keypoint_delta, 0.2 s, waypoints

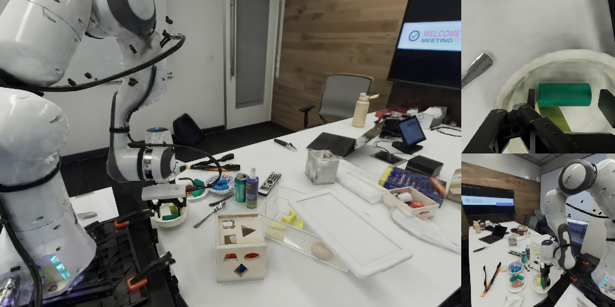R -229 609 702, 0 100 0, -99 0 -14, 69. Camera 655, 0 45 90, 100 0 0

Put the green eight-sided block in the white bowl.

R502452507496501498505501501
